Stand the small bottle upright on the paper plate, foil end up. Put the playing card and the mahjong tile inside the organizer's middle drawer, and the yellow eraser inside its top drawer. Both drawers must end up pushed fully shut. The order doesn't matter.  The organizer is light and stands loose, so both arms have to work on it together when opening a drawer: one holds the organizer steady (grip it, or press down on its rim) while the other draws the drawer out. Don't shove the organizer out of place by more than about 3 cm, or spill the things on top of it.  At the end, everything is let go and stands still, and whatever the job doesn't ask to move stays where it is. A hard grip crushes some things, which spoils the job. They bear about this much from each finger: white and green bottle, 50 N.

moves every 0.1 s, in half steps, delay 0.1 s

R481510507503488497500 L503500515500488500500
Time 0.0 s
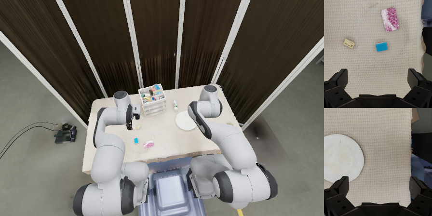C556 R561745386499600498507498400085e571660270 L439743379499600501505501400085e446659260

R459520515505478494500 L503500531498478499500
R434532523506464489500 L505502551498464499492
R417544528504456485500 L508506566497458500492
R431544523502462486500 L510510560496464499495
R434548526502460486500 L512512564496462499500
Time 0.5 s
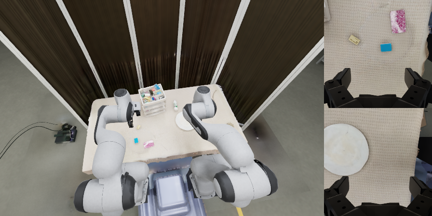C556 R552747389502600502521502402085e571659272 L439742384498600502520502402077e447658264

R436548530503458484500 L512510567495456496500
R447540529502462486500 L511508559497462497500
R439542530502460486500 L510508563498460496492
R434542533503456484500 L512508567498458496492
R442536532503462487500 L511508559498464496495
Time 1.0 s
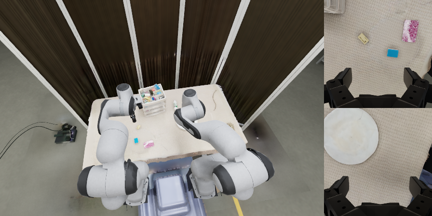C556 R541754393508599506543502410085e570655280 L440743393498600501542502409071e448654275

R435538534504460485500 L511508561497460497495
R430542538506458487500 L512510567497456497495
R439536533505464488500 L511508559498462496495
R431540533505460488500 L512510564498460496500
R427542535506458487500 L512510567498458496500
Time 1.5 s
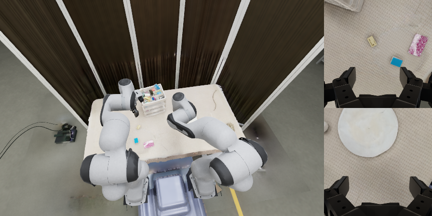C556 R529759397513598513563502422085e568653289 L441743403498600501562502422063e448652285

R436536533506462489500 L511510559498464496500
R431540533506460489500 L513510563498462496492
R424544536506458489500 L513510568498458496492
R435538532506464489500 L511508559498462496494
R426542532508460491500 L512510564498460496500
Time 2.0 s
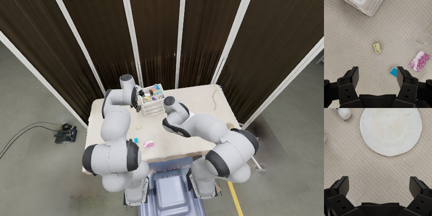C556 R517764402515597521579501439085e564652298 L442743412499600501579502439055e447652295

R421546536508458491500 L511510569497458497500
R432540532506464492500 L510510560498464499500
R426544532508462494500 L509510565498462499492
R421546536508458494500 L506510568497458500492
R430540531507464495500 L503510559497464500495
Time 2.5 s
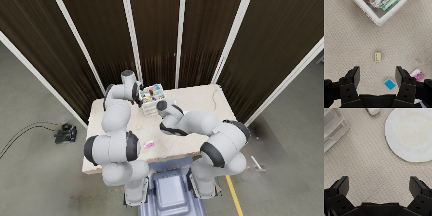C556 R505770407513594531591501459085e560652308 L444744421500600501591500459049e446652304

R425544531508462496500 L502510564497462500495
R418546533510460498500 L502510567496458502495
R429542529510466498500 L501510558496464502500
R423546530508466499500 L501510561496462502486
R416548532508462499500 L502510564495460503486
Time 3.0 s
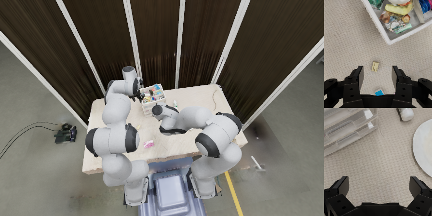C556 R493775411507591540598500482085e556653318 L445744431501600502598499482040e444653313

R426542530508468499500 L502508554495466503489
R420548530507466501500 L504510558495464503500
R418548530509464502500 L504510558493462502500
R423544527509468502500 L503508552493464502500
R429544527507470504500 L504508548493468502500
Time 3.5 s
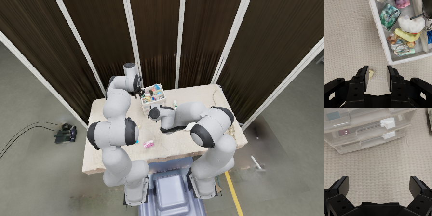C556 R481781416498589547600499505085e552657329 L445744441501600502600499505027e442656322

R436540524506474502500 L505508544495472503500
R444536524506476502500 L505508538495474503500
R451532522505480504500 L504508532495478503500
R460528516503484503500 L502508525495484503500
R467526514503486503500 L501508521495486503500
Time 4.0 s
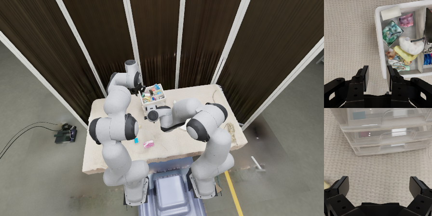C556 R472785419490586549598499521085e549660338 L446745448502600502598498521027e441658328

R469522513503488503500 L499508517495488503500
R470522511503490503500 L499506517495488503500
R470522511502490504500 L497506516495488503500
R471522510502490504500 L499506517495488503500
R475520511502490504500 L498508514493490505500
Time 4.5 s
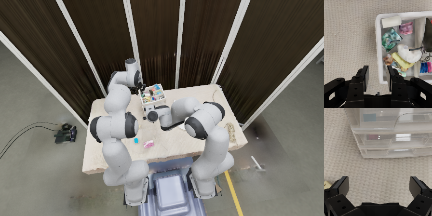C556 R468787420487585550596499527085e547662341 L447745451502600502596497528027e441660331

R481518507500494503500 L498508509493494505500
R485516506 L498508506493496505500
R488514505 L496508505495498503500
R489514504 L496508502496498505500
R490514502 L496508502496498505500
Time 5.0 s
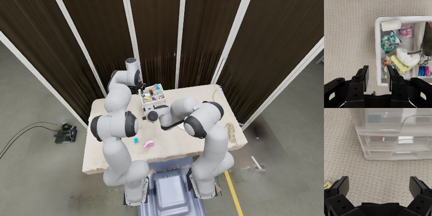C556 R467788421485585550596499530085e547664343 L447745452502600502595498530027e440660333

R492512504 L496506502
R493510502 L499504502
R496504502
hold
hold
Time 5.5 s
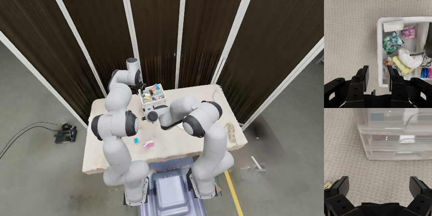C556 R465790421484585550595500530085e546665344 L446746452500600500595500531027e441661334

hold
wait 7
R499516517501498498500 L503520497
R495536535 L504542498500498500500
R491548552500496500500 L505556497
R484556557 L504562501
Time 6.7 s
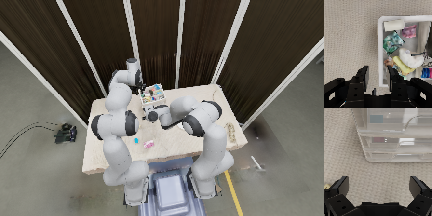C556 R466790423484585551595499531085e545666345 L447748452500600499595500531027e440661334

R481552552 L503554503503496500500
R477540546 L502548504
R476528542 L499540504
R477520538 L499536504
R482514532 L499528504
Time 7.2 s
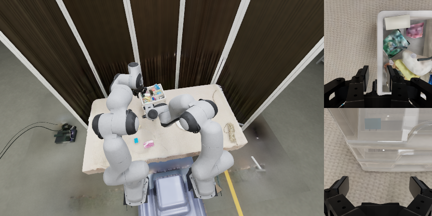C556 R464796431484585550595500531085e543671352 L447756451500600498595501532027e440662336

R485514527 L499524504
R487512525 L501522506
R488512527 L501524506
R488512527 L501526506
R490512528 L499528504
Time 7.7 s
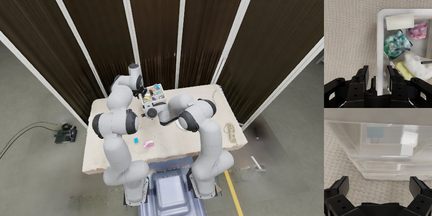C556 R462797435483584551595500532085e542673355 L447759451500600498595501532027e440663337

R492514522 L499524504
R494514516 L498518506
R497512510 L498512506
R498512509 L499508507
R499510507 L501508506
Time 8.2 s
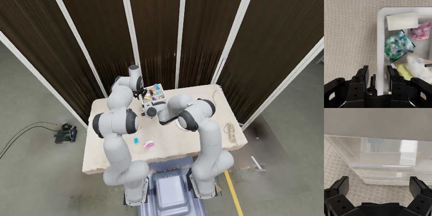C556 R461797437482584551595500532085e542675356 L447761451500600498595501533027e440663338

R499510507 L501508506
R499506504 L500508503
R497504500 L499506502
R496500499
R495498496
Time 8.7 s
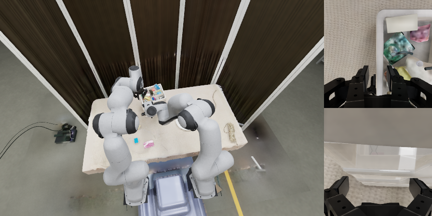C556 R462799438483585550595500532085e542676357 L447762452500600500594500533027e440663338

R497498497
hold
hold
hold
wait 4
R503498500501500498460 L501498498500500500473
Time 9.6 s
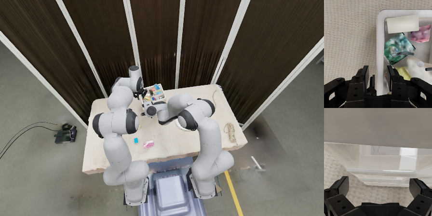C556 R461798438482585550595501532085e542676358 L447762452500600500594500533027e440663338

R503498500501500498460 L501498498500500500473
R503498500501500498460 L501498498500500500476
R501498498501500498460 L500498500500500500485
R498498496500498500460 L501498498500500500494
R498498496500498500460 L501498498500500500495
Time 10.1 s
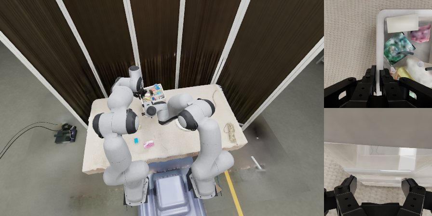C556 R461798438483585550595500532063e542676357 L447762452500600500595500533005e440663338

R506498477500498500460 L501498498500500500495
R513498456
R521498431
R528498409
R533498397
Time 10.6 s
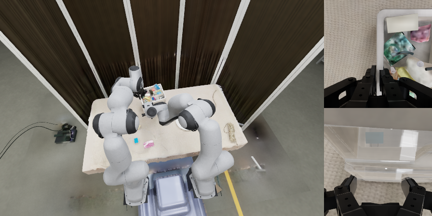C556 R462798435483585550595500532063e542674356 L447762452500600500595500533005e440663338

R534498396
R526498415
R524498424
R521498434
R520498438
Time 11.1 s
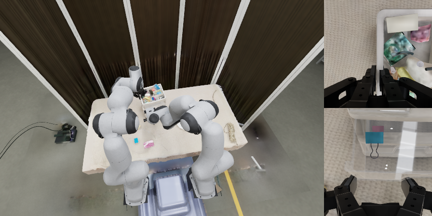C556 R467798422483585550595500532063e544669350 L447762452500600500595500533005e440663338

R518498444
R513498456
R512498461
R511498465
R511498465
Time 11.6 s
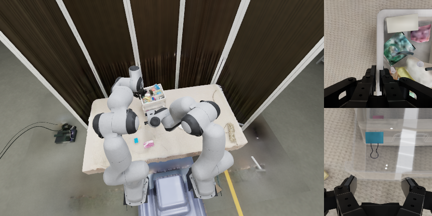C556 R469799416484585550595500532063e544666346 L447762452500600500595500533005e440663338

R511498465
R511498465
R510498466
R509498471
R506498477
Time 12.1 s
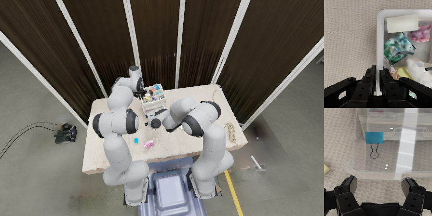C556 R470799413483585550595500532063e545665345 L447762452500600500595500533005e440663338

R505498481
R506498484
R504498485
R504498485
R503498487
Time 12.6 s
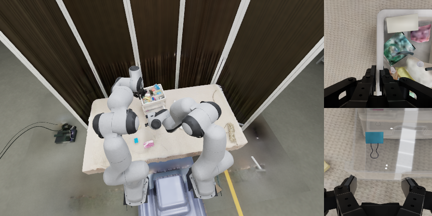C556 R470799411483585550595500532063e545665344 L447762452499600500595501532005e440663337

R502496491
R501496496
hold
R499496502
R497498503
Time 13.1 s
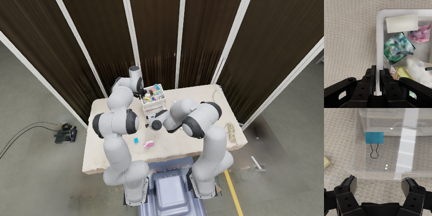C556 R471799410483585550595500532063e545664343 L447762452499600500594501533005e440663337

R497498503
R497498503
R497498503
R496498502
R496498502
R496498502
R496496502502500501522
R496496502502500501522
R496496502502500501522
R497498503499504502515
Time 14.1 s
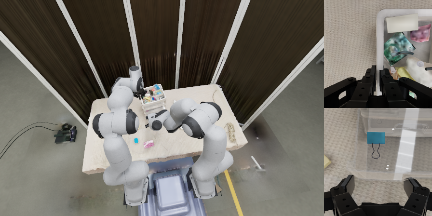C556 R471798409482585550594499534074e545664342 L447762452499600500594500533005e440663337

R511500481499506502506
R523500457497508500500 L496504502
R524500434493524499495 L494504501
R522498417491538498495 L494504501
R517498423490552497500 L494504501
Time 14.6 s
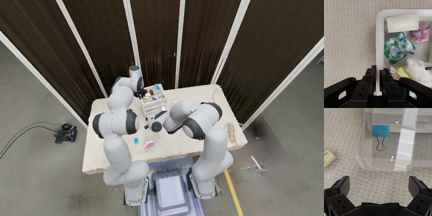C556 R470798405483585549595501531081e545663340 L448762452500600500594500533005e440663337

R513498431488558495500 L496504502
R513502441488560495500 L496504502
R514506449485562496500 L496504502
R514510455485562496500 L496502502
R513512456484562497500 L496502502
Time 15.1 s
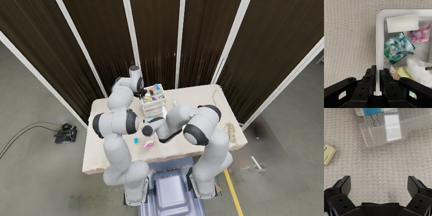C556 R468796394498589546600502500080e543660333 L447762452500600500594500533005e440663337

R507510457486562498500
R503510456484562500500
R500512456484562500500
R499514455483562502500
R497518453483562502500
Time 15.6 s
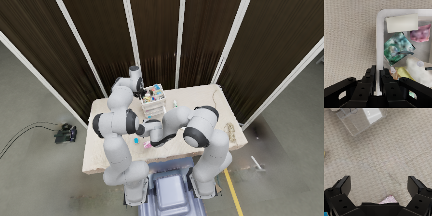C556 R467796387510592538594503466080e541660331 L447762452500600500594500533005e440663337

R496522452483562502500
R495524449482562503500
R494524448482562503500
R494524448482562503500
R491524448482562503500
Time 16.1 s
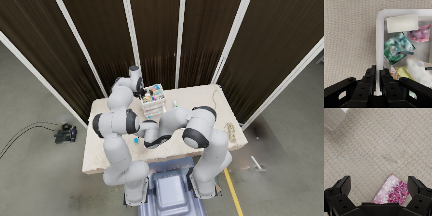C556 R465796380516595526577504437080e540661331 L447762452500600500595500532005e440663337

R491522448483560504500
R491522451483556504500
R496520458485546503500
R498520462486540501500
R499520463487538500500
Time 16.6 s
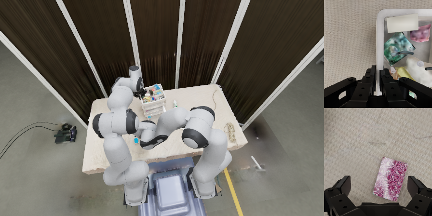C556 R463796374516597516555505416080e539661331 L447762452500600500595500532005e440663337

R499520463487536500500
R500518466487530500500
R500518466489530501500
R498518467489530501500
R499518470490524500500
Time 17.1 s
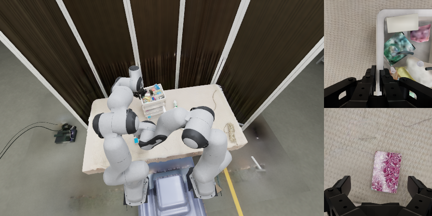C556 R462797371516598511541504409080e539661331 L447762452500600500595500532005e440663338

R500516474490518500500
R502516478491512498500
R504516480491510498500
R504516480491510498500
R504516480491510498500
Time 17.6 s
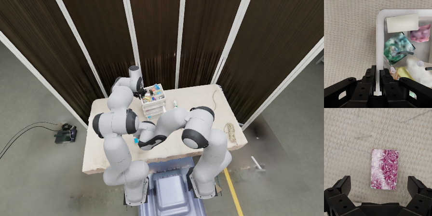C556 R461797370515598510535504407080e538661331 L447762452500600500595500532005e440663338

R504516483491508498500
R505512488494504498500
R504508495
hold
R502498504
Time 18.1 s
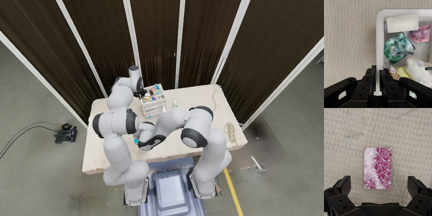C556 R462799367516599506532500405080e538662332 L447762452500600500595500532005e440663338

R501496506
R499496504
R500496503
hold
hold
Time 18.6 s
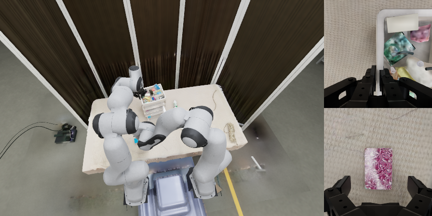C556 R462799367516598506532500405080e538662333 L447762452500600500595500532005e440663338

hold
R504522501
R507542504
R506544505
R506554508
R503554513
R498546514
R497544513505498504500
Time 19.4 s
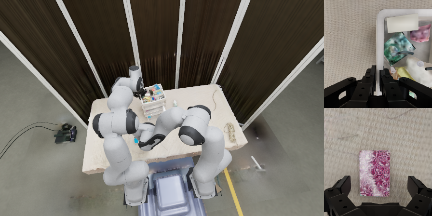C556 R464805366518598503531497405080e536664336 L447762452500600500595500533005e440663338

R495540512505498504500
R493536512507498504500
R493532512507498504500
R491526511507498504500
R491524511506498505500
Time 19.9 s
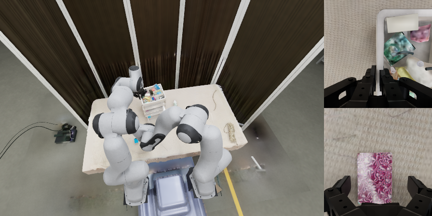C556 R464810367518598503531497405080e534667339 L447762452500600500595500533005e440663338

R491526511506498505500
R491526511507498504500
R491522511507498504495
R491518511507498504495
R490514510506496505491
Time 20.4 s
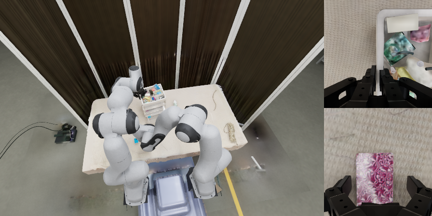C556 R465813367518598503531497405076e533668340 L447762452500600500594500533005e440663338

R491512511506496505495
R491510511506496505492
R494510511507496504495
R495510506506498502472
R497506503503500503476
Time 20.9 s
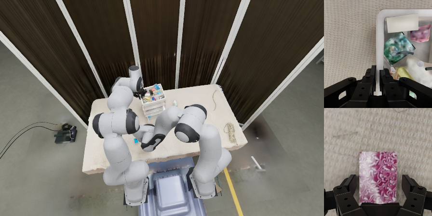C556 R464814368517598505532499405063e532669340 L447762452500600500594500533005e440663338

R498504499502500501479
R500502500500500500488
R501502498500500500488
R501502498500500500488
R503474500
R502448501
R511408515500486500490
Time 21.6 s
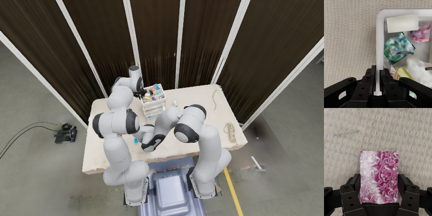C556 R463814368516598506532500405052e532668339 L447762452500600500594500533005e440663338

R522370526498474499490
R540364536498460496490
R557372544498452493490
R568394543498448493490
R572414539496446492490
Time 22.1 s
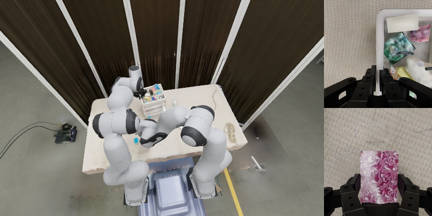C556 R464797377513598511550503414052e539662333 L447762452500600500594500533005e440663338

R570426537496444492490
R566432536496444492490
R561438540495444493490
R557442544497444495490
R553450549497444495490
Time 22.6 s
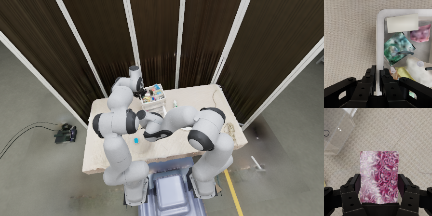C556 R472785389511598517577502436052e547657326 L447762452500600500594500533005e440663338

R549456554497444497490
R545464558497444497490
R541470563497444497490
R538478568498444499490
R534484572497442500490
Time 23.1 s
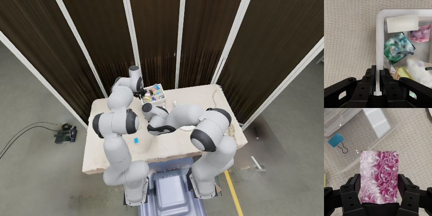C556 R479779402507597521594500466052e551656325 L447762452500600500594500533005e440663338

R528486575497442500490
R525492580496442499490
R518496582496446499490
R511500577494450501490
R506502562496460502490
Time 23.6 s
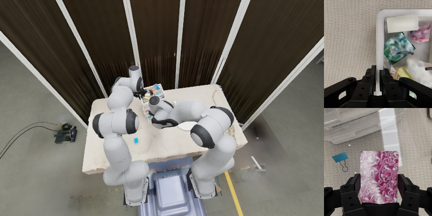C556 R485777417501597524600499501052e552656329 L447762452500600500594500533005e440663338

R503502549495464503490
R501500540495470503490
R500498534495474503490
R500496528496478502490
R499496523496482502490
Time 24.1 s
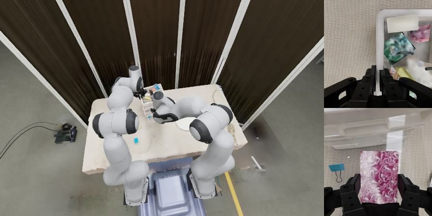C556 R486778426497597524598498520052e553658334 L447762452500600500594500533005e440663338

R497496519495484503490
R497496519495484503490
R497496519495486503490
R499496520495486503490
R497498513495488503490
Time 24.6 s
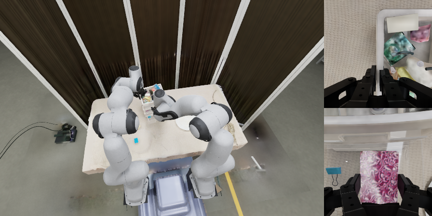C556 R487778430495597523596498529052e553659337 L447762452500600500594500533005e440663338

R496496507495492503490
R494496501496494505490
R494496498496496505490
R494494498496496505490
R495494496495498503490
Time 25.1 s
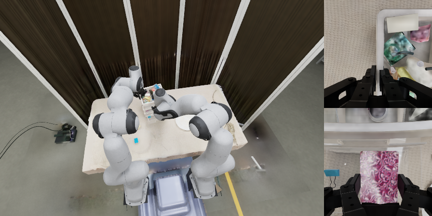C556 R487778432494597523595498532052e553660338 L447762452500600500594500533005e440663338

R497496497
R498496499
hold
hold
hold
